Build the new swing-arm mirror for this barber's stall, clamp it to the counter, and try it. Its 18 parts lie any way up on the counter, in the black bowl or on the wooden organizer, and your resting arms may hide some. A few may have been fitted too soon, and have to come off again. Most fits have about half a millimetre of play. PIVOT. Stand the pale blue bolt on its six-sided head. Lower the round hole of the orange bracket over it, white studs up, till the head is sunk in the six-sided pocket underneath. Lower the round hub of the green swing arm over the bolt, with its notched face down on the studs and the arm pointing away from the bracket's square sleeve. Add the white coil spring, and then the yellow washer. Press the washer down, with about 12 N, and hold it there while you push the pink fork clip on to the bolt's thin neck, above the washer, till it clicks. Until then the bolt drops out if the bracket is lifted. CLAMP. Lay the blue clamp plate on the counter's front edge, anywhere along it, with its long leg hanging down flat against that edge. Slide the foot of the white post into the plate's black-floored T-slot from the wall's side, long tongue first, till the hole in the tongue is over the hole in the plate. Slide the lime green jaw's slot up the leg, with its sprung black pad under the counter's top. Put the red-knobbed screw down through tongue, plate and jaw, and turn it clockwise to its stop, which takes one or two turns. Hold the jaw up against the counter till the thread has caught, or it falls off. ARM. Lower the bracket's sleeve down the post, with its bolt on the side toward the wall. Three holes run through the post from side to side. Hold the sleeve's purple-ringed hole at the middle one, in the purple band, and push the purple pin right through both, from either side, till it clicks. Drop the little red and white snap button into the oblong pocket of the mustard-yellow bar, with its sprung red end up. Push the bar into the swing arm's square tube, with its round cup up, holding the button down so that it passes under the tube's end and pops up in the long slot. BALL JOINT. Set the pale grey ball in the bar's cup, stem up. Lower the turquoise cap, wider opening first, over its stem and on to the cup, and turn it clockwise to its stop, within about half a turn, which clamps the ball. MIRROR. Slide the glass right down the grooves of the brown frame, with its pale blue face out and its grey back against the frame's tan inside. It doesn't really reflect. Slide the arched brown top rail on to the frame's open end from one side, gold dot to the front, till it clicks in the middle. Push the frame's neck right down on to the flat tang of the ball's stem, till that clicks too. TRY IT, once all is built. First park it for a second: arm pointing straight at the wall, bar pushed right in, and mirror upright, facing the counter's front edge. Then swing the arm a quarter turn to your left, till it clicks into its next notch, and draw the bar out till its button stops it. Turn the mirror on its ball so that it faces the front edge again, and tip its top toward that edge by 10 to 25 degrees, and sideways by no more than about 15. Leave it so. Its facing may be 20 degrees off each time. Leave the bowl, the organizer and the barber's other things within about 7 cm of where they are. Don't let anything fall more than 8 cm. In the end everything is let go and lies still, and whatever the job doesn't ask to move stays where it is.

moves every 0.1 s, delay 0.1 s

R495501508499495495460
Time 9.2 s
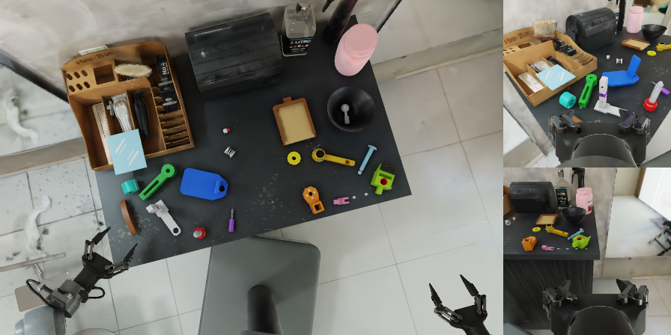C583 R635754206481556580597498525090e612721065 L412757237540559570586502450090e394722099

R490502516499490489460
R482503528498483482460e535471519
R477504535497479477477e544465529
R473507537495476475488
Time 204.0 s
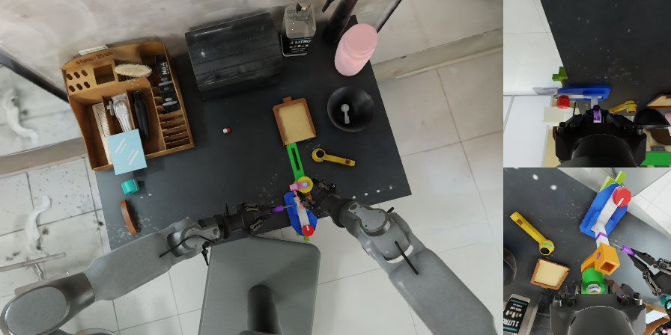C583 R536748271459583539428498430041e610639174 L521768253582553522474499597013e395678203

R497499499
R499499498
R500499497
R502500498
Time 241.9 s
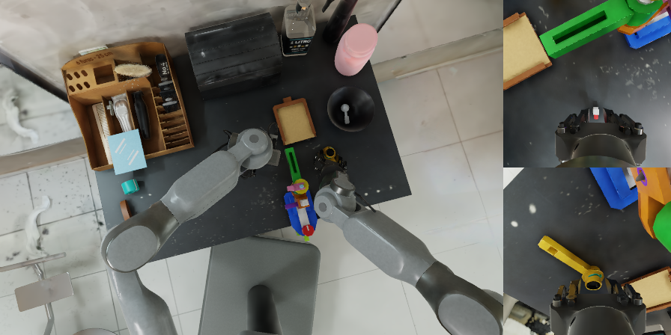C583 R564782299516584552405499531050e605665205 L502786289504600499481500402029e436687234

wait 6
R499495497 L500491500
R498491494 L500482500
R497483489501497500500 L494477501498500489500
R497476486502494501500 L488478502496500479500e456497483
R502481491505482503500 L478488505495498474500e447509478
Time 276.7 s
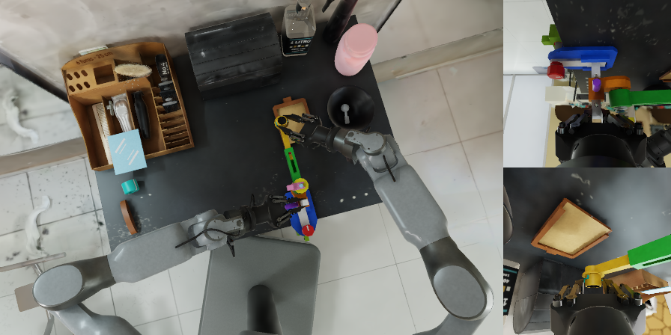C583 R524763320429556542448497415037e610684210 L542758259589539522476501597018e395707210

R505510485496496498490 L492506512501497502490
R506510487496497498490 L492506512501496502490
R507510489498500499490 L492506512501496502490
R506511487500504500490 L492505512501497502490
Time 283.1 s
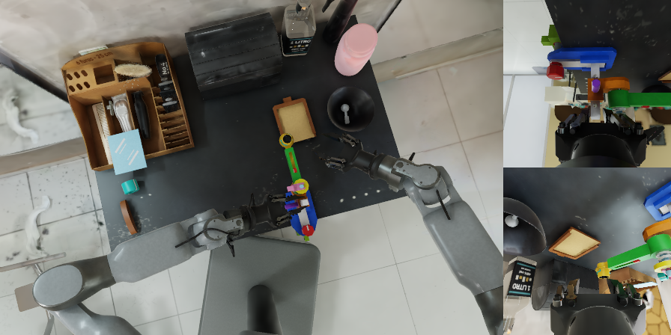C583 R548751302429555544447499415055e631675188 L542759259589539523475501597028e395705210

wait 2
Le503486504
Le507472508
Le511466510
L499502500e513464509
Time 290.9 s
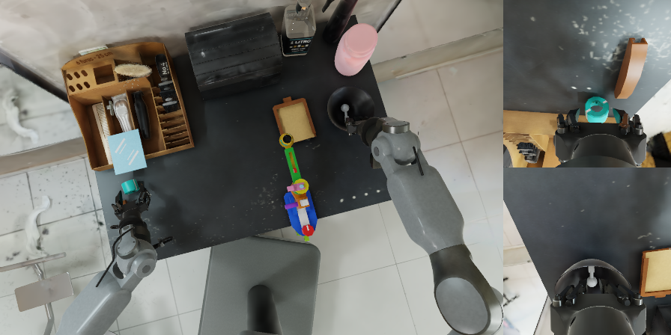C583 R580773325494590544401500487025e605671208 L406782273472571565408500461068e375718153

L500501500500499500463
L500500500500499500463
L500500499500500500473
L500501499500500499486
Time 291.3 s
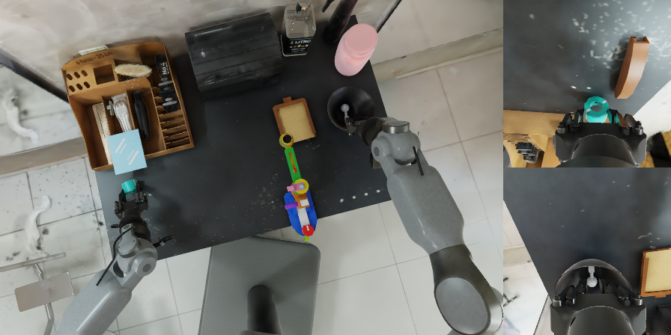C583 R580773325494590544401500487025e605671208 L406782273472571565408500461045e374717153

L501501499500500499486
L501500500500500500486
hold
hold
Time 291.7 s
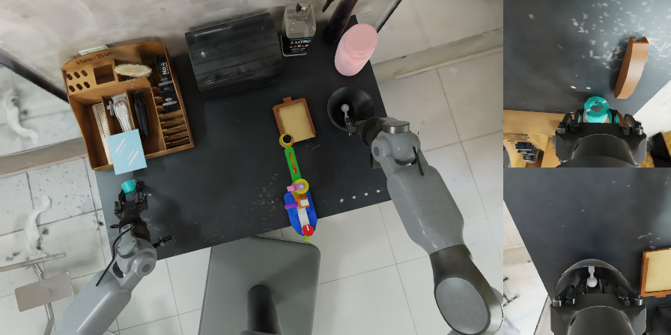C583 R580773325494590544401500487025e605671208 L406782273472571565408500461045e374718153

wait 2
R500507504
R500513508500499501500
R499523511500498502500
R499529514
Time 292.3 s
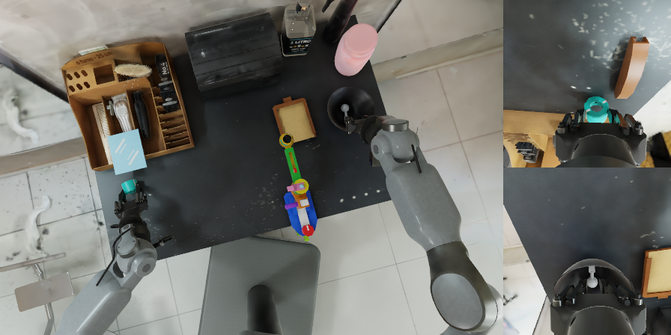C583 R580777328492589544401499485025e603674210 L406782273472571565408500461045e374718153

R498524510e484512512
R497516505e485504508
R499505503
hold
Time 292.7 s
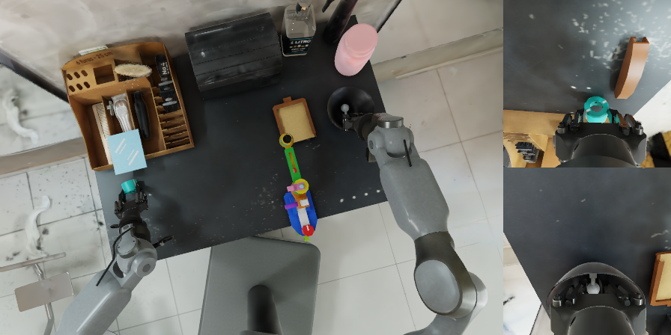C583 R580784331492589544401499485025e600678214 L406782273472571565408500461045e374718153

R499501500500499500476
R499501499500499500476
R500501499500500500486
R500500500500500500495
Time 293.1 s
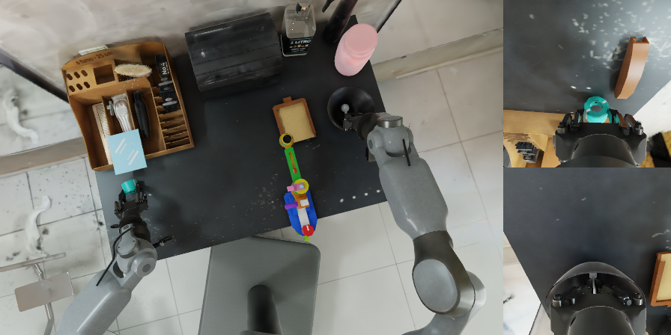C583 R579784331492589544401499485007e599678213 L406782273472571565408500461045e374718153

R500500500500500500495
R500500500500500500495
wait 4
R501491496
R501481492
R503458485
R504441479
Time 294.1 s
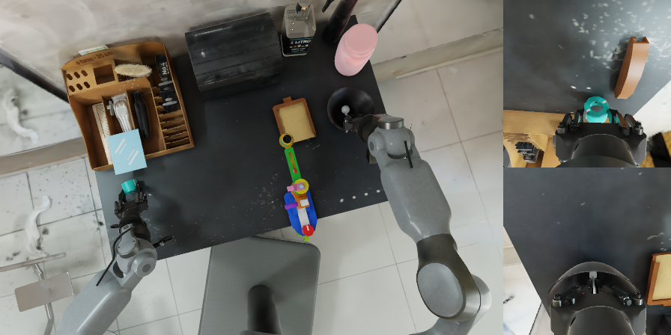C583 R579779326492590543401499485007e601673210 L406782273472571565408500461045e374718153

R495444482499510511495
R486457486496519520495e507474481
R482472488495521523495e504484487
R484479491495521521495
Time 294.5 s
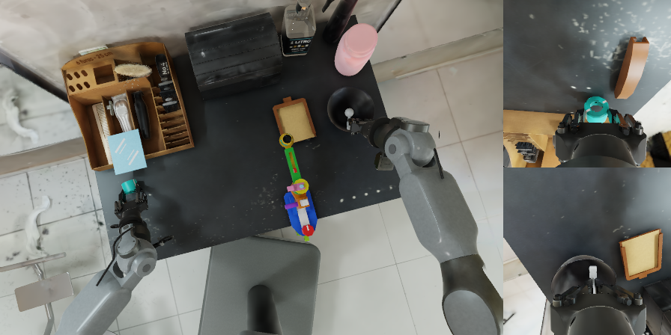C583 R574761320480589542403475507007e606663203 L406782273472571565408500461045e374718153

R481482492494522522495
R481484492494522523495
R479484493494522524495
R481486492494522524495
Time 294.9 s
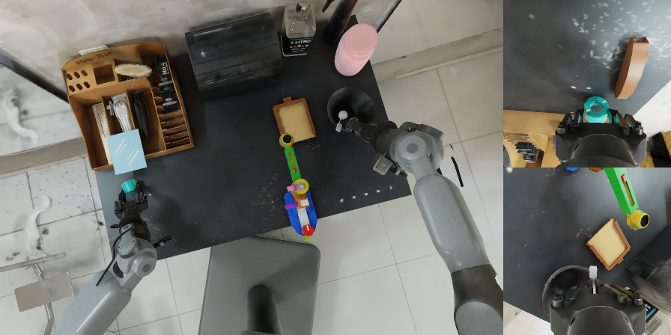C583 R565755317465583543424448539007e610661199 L406782273472571565408500461045e374718153

R481486492494522523495e526509486
R480487491493521523495e527511485
R477487492494521525495
R479491492493522524495
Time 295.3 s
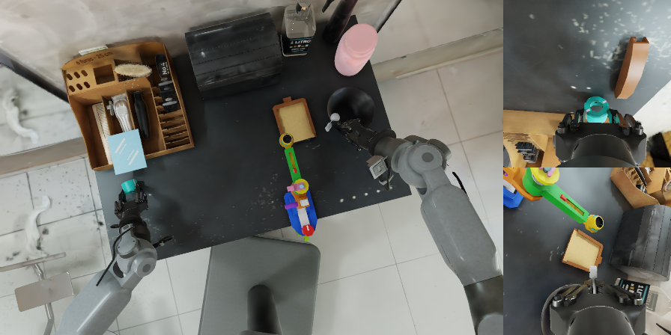C583 R557749315453573550462433564007e619663193 L406782273472571565408500461045e374718153

R478491491493521524495
R478490492494521524495
R479492491494522524495
R478493490493521524495
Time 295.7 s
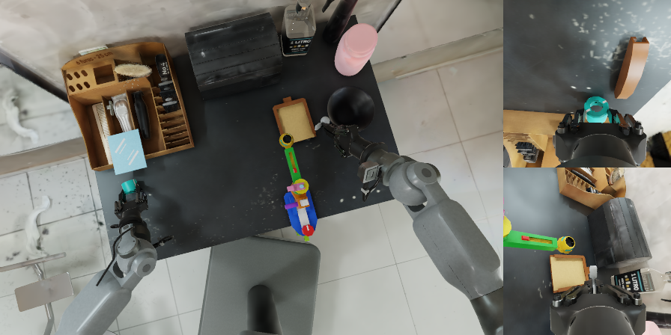C583 R549745313448561561510434574007e626667189 L406782273472571565408500461045e374718153

R477494489493521524495
R478494491494521524495e517524495
R476496489493521524495e514526498
R477497490493521525495
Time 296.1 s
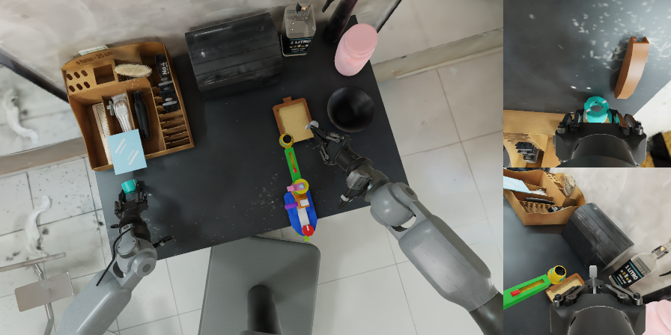C583 R541742311451549572554452569007e631675187 L406782273472571565408500461045e374718153

R476499490493520524495
R476502490493520523495
R475504490493521523495
R472507489493520524495
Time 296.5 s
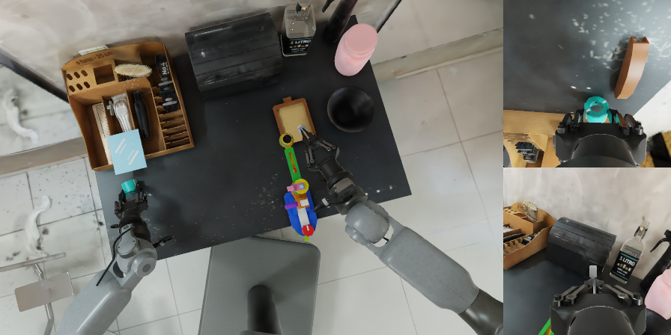C583 R534741309462539584586482548007e632683191 L406782273472571565408500461045e374718153

R476513490495514517495
R482517492496508510495
R491511495497503505495
R494504497
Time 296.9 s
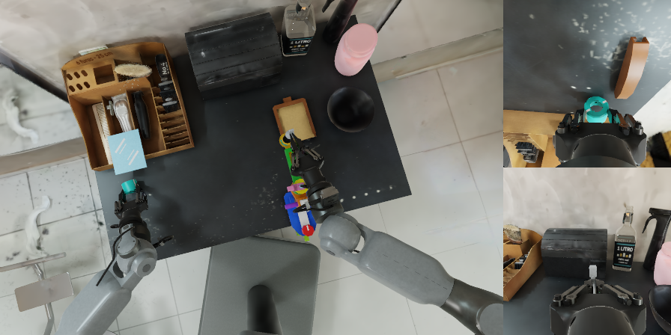C583 R528746306467538587594500535006e629689196 L406782273472571565408500461045e374718153

hold
hold
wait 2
Le503514496
Le506528492
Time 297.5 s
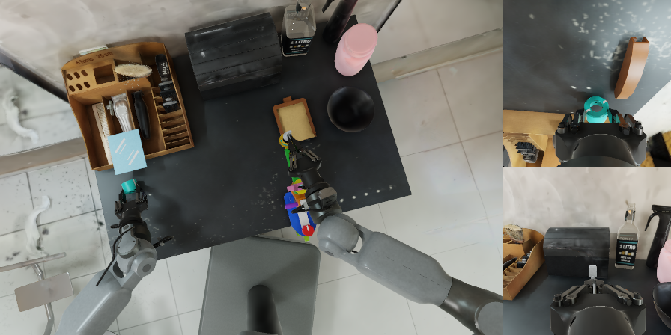C583 R528745306467538586594501535006e628689197 L406782273472571565408500461045e375720152

Le508535490
Le510536491
Le513540492
L503500501e515542493
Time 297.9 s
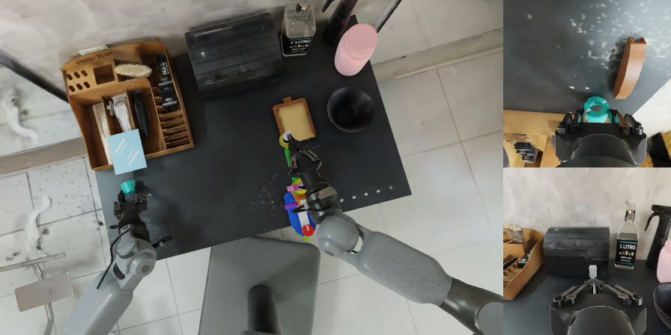C583 R528745306467538586594501535006e628689197 L405782272472571565408500460045e377729149

L504500502
L504500502
L502500501
hold
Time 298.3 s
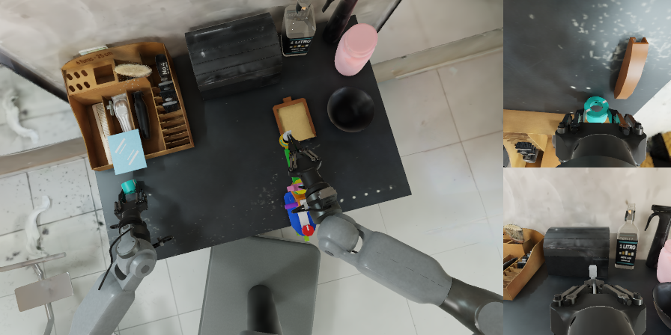C583 R528745306467538586594501535006e628689197 L406782273472571565408500461045e379736148

hold
hold
hold
L500496500
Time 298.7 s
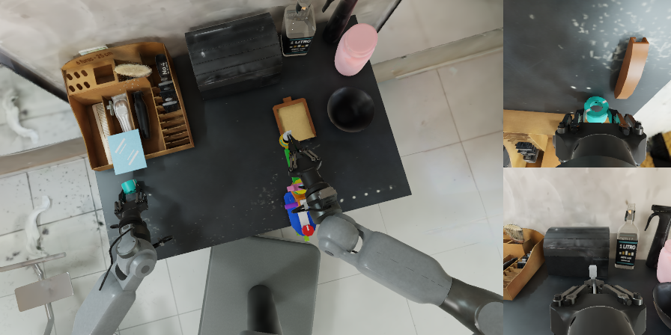C583 R528745306467538586594501535006e628689197 L406782273472571565408500461045e380738148

L500491500
L503478501500500499490
L504469501500501498490e492481508
L525466502497503490490e490474515
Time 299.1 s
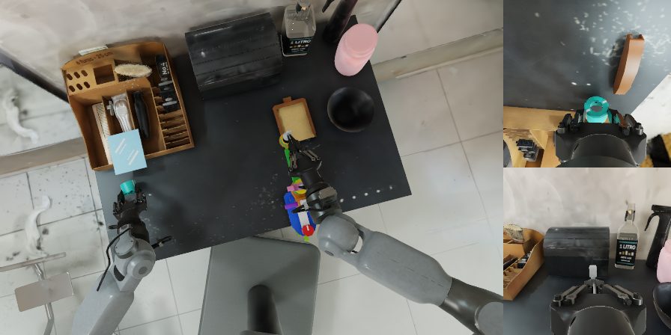C583 R528745306467538586594501535006e628689197 L407775272474572564408502461045e379735150

L544472500493505482490
L555472500493505477490
L557476497492503475490
L554479495491500476490e493461520
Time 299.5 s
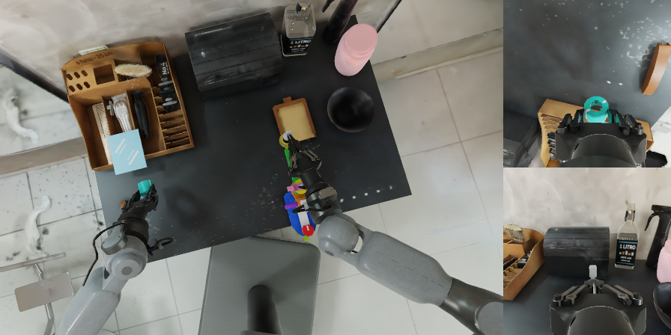C583 R528745306467538586594501535006e628689197 L430766270503583555410527465045e376724158

L552483494491499477490e494459517
L543486495492499481490
L536488496493498483490
L533490496493496484490
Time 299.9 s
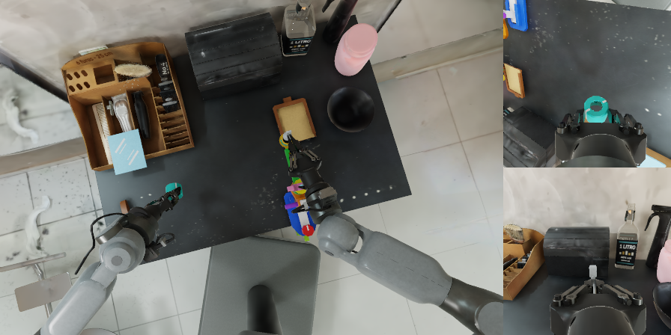C583 R528745306467538586594501535006e628689197 L450760267529585544423548459045e375710164

L533491497493496484490
L533490498492495484490
L531491498491494484490
L536490501489490481490
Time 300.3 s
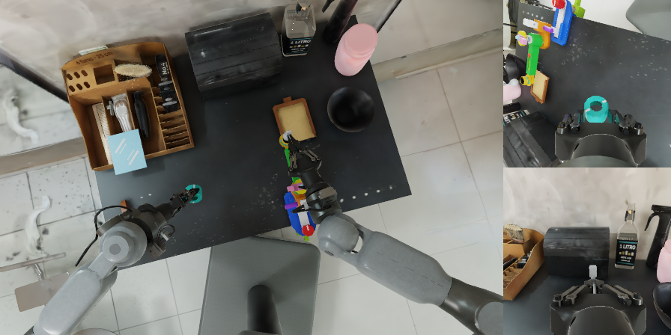C583 R528745306467538586594501535006e628689197 L464756265546581537439559447045e375699168

L542488503487487477490
L539487508486485478490
L535488512485483480490
L530482518485481482490
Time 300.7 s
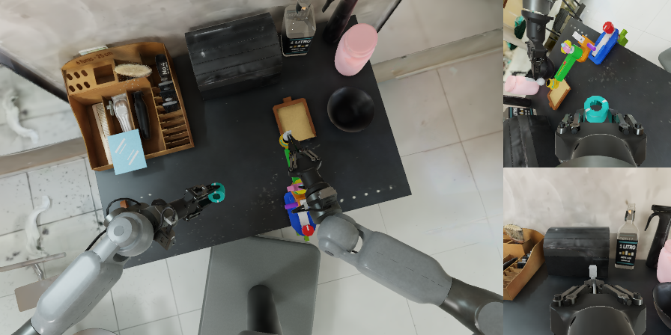C583 R528745306467538586594501535006e628689197 L481750268564569534474560425045e378688175

L527477520485480483490
L522475524486478484490
L518477525485477486490
L513481525484477488490
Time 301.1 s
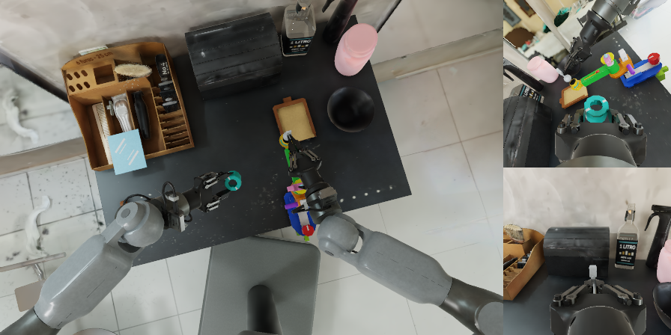C583 R528745306467538586594501535006e628689197 L491741276568562540514542410045e383680183

L511484525484476490490
L508490522484476492490
L507493519483476493490
L505498515483477494490
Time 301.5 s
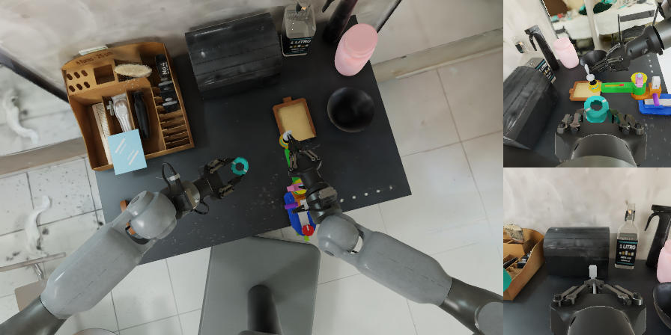C583 R528745306467538586594501535006e628689197 L495737285560565547550515415045e388673189

L504501511483478496490e522470514
L502503506488485498490e521468508
L498501505495491501490
L498501503498495500490
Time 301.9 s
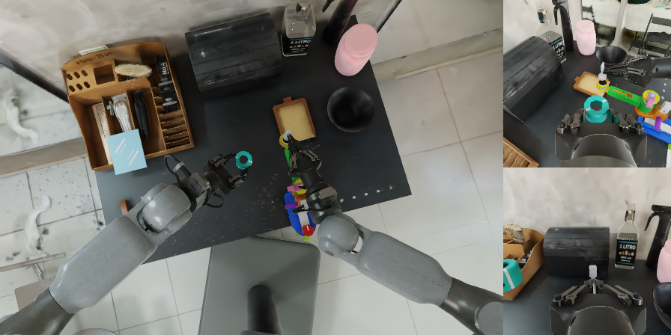C583 R528745306467538586594501535006e628689197 L496738287552571548569498428045e394665194

Le503494500
Le503495499
hold
hold
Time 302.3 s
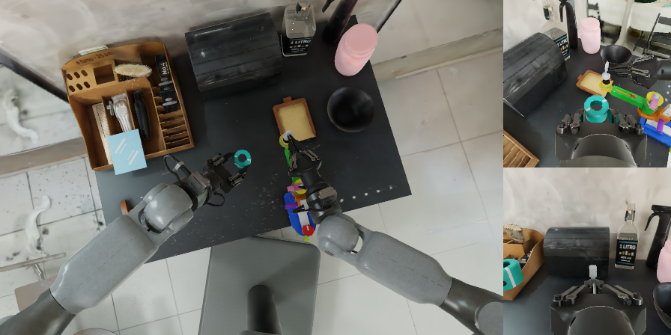C583 R528745306467538586594501535006e628690197 L496738288551571548570498429045e396663194

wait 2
R501506499503501501495
R502511497506501502495
R502519494503501501495
R502517496
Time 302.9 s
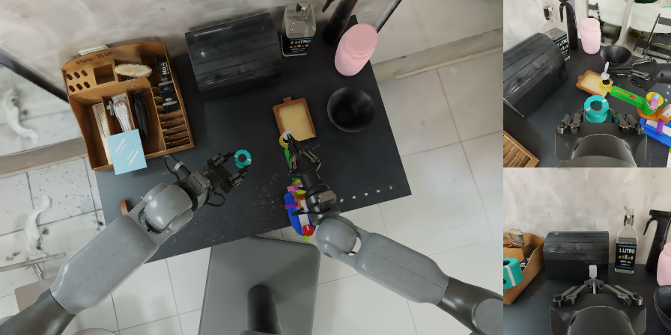C583 R528748306467532589594501534006e629692197 L496738288551571548570498429045e396663194

R500509499
R500507499
R501506500
R501505500
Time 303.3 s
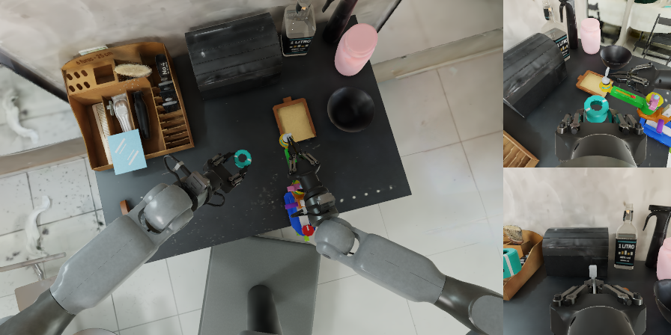C583 R528750306467532589594501534006e629693198 L496737288551571548570498429045e396663194

R500503500
R500501499
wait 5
R500500500500500500516
R500500500500500500516
R500500500500500500513
